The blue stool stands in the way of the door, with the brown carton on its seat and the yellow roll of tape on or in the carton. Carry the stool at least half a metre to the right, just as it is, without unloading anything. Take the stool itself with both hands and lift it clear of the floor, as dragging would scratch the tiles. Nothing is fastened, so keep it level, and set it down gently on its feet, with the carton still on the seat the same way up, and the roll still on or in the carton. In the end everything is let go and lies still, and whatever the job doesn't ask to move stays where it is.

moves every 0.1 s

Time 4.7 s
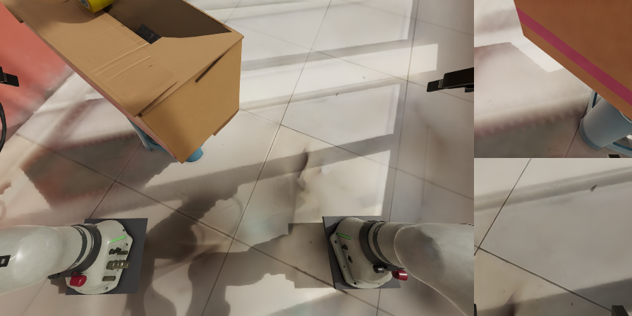C570 R622585325497587549600503501088e612538174 L370583322498588548600501502088e392537173

R494503503499500500479 L499503501499500499479
R488507506499500500479 L498505501497500498479
R478513512498501500481 L497510503495501495481
R472517516498501501490 L496511505494501494492
R464523519496500501500 L495515506492501492500
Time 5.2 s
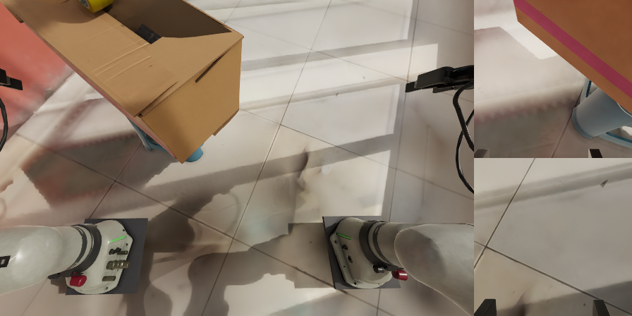C570 R613591329497589546600503501067e612533181 L369588323504591541600495502067e390531179

R461526521496500501500 L494518506491502492500
R458529523496500501500 L493520507491502490500
R457530523496500501500 L493522507491501489500
R456533521495500502500 L493523507491502489500
R456533521495500502500 L493524508491502489500
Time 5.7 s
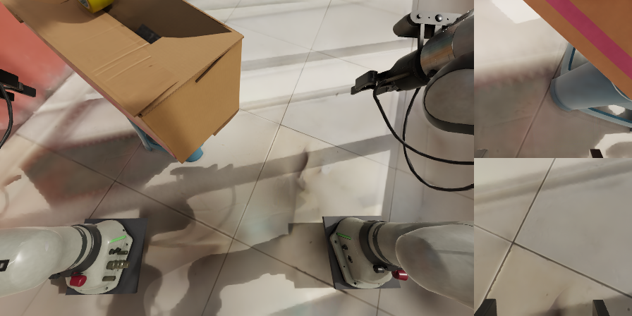C570 R591608340495592538600505501066e612519202 L365600326522595524597477502068e382520196

R458533521496499503500 L493525508492502488500
R458534521496499503500 L492527508493502488500
R458536519495499504500 L492528508494501488500
R457536518495499504500 L493530508494501488500
R458536518495499505500 L493532508494502487500
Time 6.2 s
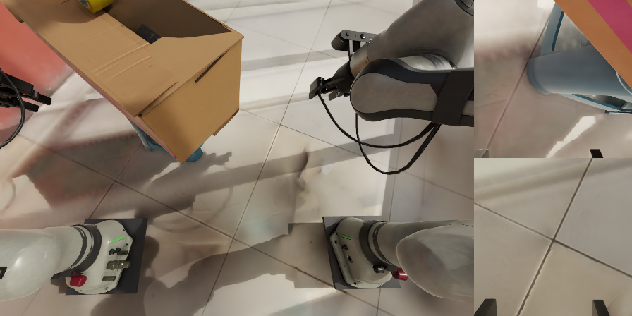C570 R569627350488595529599512502066e607512232 L361616329543590511590457505068e376513218

R458537518495498505500 L493533509495502486500
R458538517495498506500 L493534510497501486500
R458538517494498507500 L494535511498501486500
R458538515494497508500 L494537511498501486500
R458538515494497509500 L495538512499501487500
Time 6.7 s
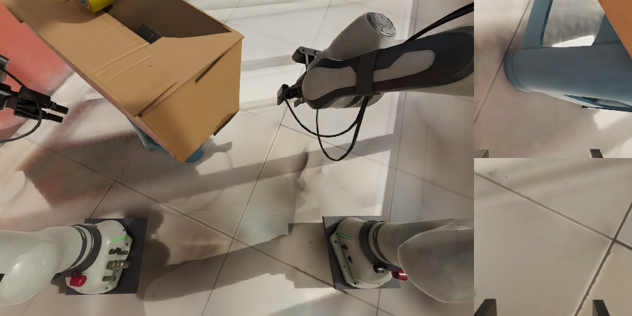C570 R549645357478595519597522504066e601515258 L358633333562578505578438507068e374513248

R458539513494497511500 L497537513500501487500
R457539511494497512500 L498536512501500487500
R456537510494497515500 L498535514502500487500
R455537508494497517500 L500536516503500487500
R458532505494497519500 L503535518503501487500
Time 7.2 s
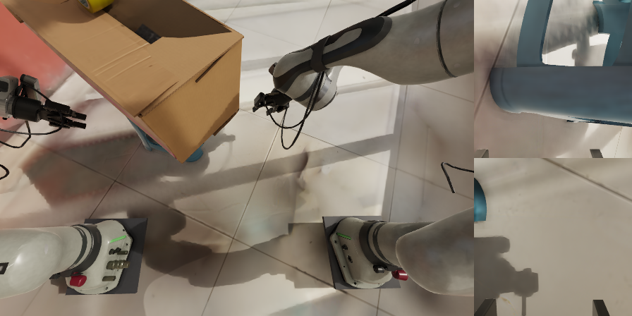C570 R527666362455589507589545506066e597529285 L358653339579561505561421506068e372528281

R461528503495498520500 L504534519503501487500
R463520499495499521500 L507532522503501488500
R466517496496499520500 L508531523503501488500
R467513493496500520500 L511527526503501489500
R467511492496501520500 L512526527503502489500
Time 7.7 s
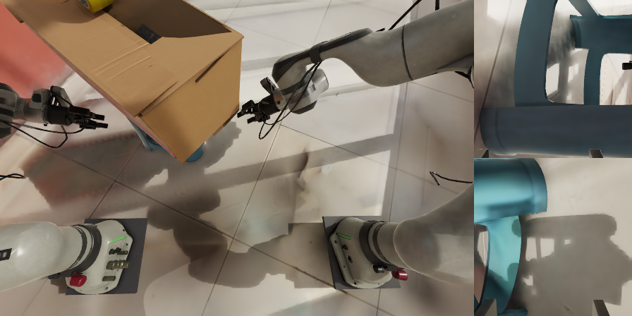C570 R506678359424565497565576501066e609552306 L364672351591540506540408500068e362552299

R468509491497501521500 L515522529503502490500
R469508491497502521500 L516520531503502491500
R470506491497503519500 L516515530502502493500
R471505490498503517500 L516512528501503493500
R473503491499502515500 L514508524501502494500
